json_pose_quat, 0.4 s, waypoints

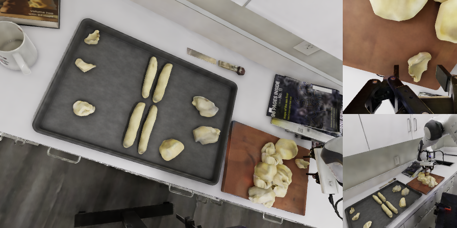R 380 -559 69, -2 -15 -99, 100 -2 -2, 58. Camera 449 200 724, 19 -32 -93, -7 -95 32
{"arm": {"position": [0.380, -0.559, 0.069], "rotation": [0.048, 0.712, 0.698, -0.060], "gripper": 0.058}}

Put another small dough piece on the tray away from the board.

{"arm": {"position": [0.386, -0.563, 0.039], "rotation": [0.048, 0.706, 0.705, -0.049], "gripper": 0.057}}
